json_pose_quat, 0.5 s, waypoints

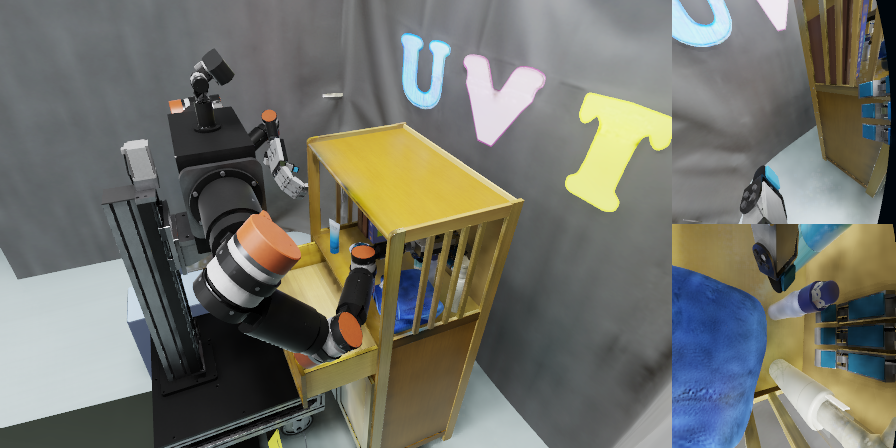R 588 -249 260, 9 -1 -100, -82 57 -8, 45, tips -101 -60 139, -106 -121 140, -78 -135 136, -52 -152 133. L 380 477 257, 93 0 -38, 0 -100 0, 144, tips -105 36 147, -157 205 127, -127 221 126, -94 234 127. Camera -69 -1056 1076, 31 76 -56, 93 -38 0
{"right": {"position": [0.588, -0.249, 0.260], "rotation": [0.037, -0.465, 0.884, -0.026], "gripper": 0.045, "thumb": [-0.101, -0.060, 0.139], "index": [-0.106, -0.121, 0.140], "middle": [-0.078, -0.135, 0.136], "ring": [-0.052, -0.152, 0.133]}, "left": {"position": [0.380, 0.477, 0.257], "rotation": [0.001, -0.830, 0.003, -0.557], "gripper": 0.144, "thumb": [-0.105, 0.036, 0.147], "index": [-0.157, 0.205, 0.127], "middle": [-0.127, 0.221, 0.126], "ring": [-0.094, 0.234, 0.127]}}

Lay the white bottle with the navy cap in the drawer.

{"right": {"position": [0.591, -0.252, 0.253], "rotation": [0.037, -0.465, 0.884, -0.027], "gripper": 0.048, "thumb": [-0.101, -0.061, 0.139], "index": [-0.105, -0.120, 0.139], "middle": [-0.078, -0.135, 0.135]}, "left": {"thumb": [-0.105, 0.035, 0.147], "ring": [-0.095, 0.235, 0.127]}}
